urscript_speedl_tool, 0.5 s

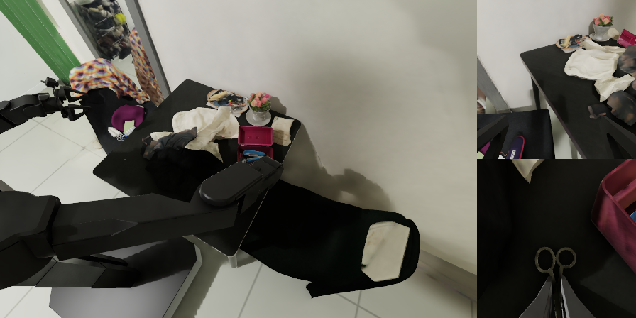R 38 790 377, -42 85 31, 64 3 77, 9. L -620 597 642, 80 34 49, 52 0 -85, 92. Camera 805, 0 85 52, 100 0 0

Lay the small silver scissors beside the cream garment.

speedl(in_tool([0.157, -0.012, -0.135, -0.09, 0.00, 0.15]), a=5) # right
rq_move(255) # right
speedl(in_tool([0.000, 0.000, 0.000, 0.00, 0.00, 0.00]), a=5) # left
rq_move(17) # left
